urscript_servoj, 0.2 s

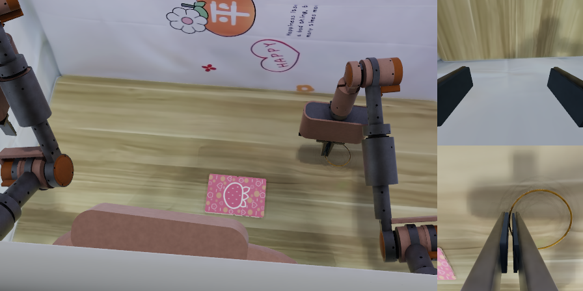R joints 144 -91 -102 -64 12 117 13, 533 -240 50, -1 1 -100, 0 -100 -1, 3. L joints 27 99 73 91 -139 148 124, 422 410 250, -1 2 -100, -100 -1 1, 78. Camera -116 -71 1170, 49 6 -87, 13 -99 0
servoj([2.5148, -1.5799, -1.7855, -1.1099, 0.2012, 2.0382, 0.2248]) # right
rq_move(244) # right
servoj([0.4647, 1.7317, 1.2753, 1.5969, -2.4321, 2.5813, 2.1685]) # left
rq_move(0) # left

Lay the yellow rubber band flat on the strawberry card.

servoj([2.5219, -1.6197, -1.7993, -1.1688, 0.1867, 2.1002, 0.2676]) # right
rq_move(253) # right
servoj([0.4611, 1.7271, 1.2734, 1.5924, -2.4335, 2.5813, 2.1712]) # left
